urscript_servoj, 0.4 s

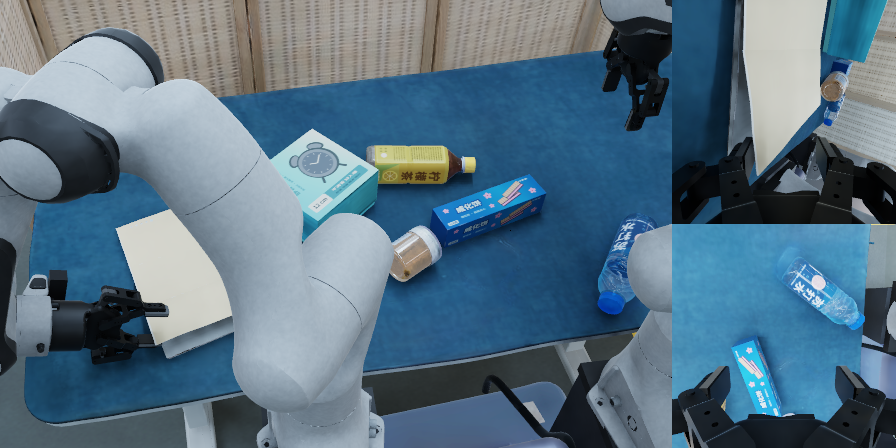R joints 1 -40 0 -154 1 112 45, 326 -245 307, -3 1 -100, -100 -1 3, 85. L joints 56 36 15 -123 -30 88 27, 189 489 58, 12 -92 -37, 30 -32 90, 51. Camera -471 293 1060, 64 -9 -77, -13 -99 0
servoj([0.0090, -0.6940, 0.0046, -2.6823, 0.0148, 1.9593, 0.7807]) # right
rq_move(0) # right
servoj([0.9690, 0.6302, 0.2657, -2.1524, -0.5294, 1.5430, 0.4727]) # left
rq_move(103) # left

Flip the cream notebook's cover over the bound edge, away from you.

servoj([0.9685, 0.6230, 0.2655, -2.1628, -0.5290, 1.5493, 0.4746]) # left
rq_move(102) # left
